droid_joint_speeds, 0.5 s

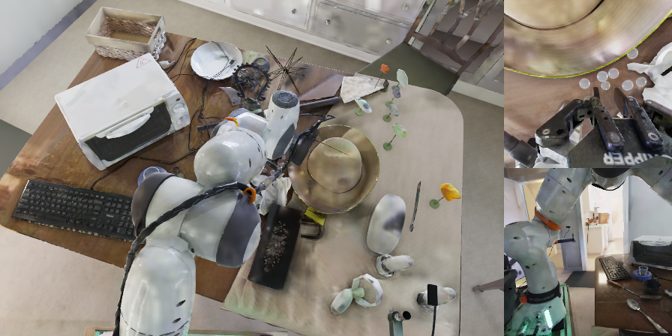R joints -20 40 -3 -95 4 138 -86, 634 -267 32, 2 -1 -100, -87 50 -2, 30. Camera 82 -193 1038, 46 1 -89, 3 -100 0

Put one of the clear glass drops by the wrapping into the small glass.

[0.00, 0.04, 0.00, 0.02, 0.01, 0.00, 0.00, 0.67]
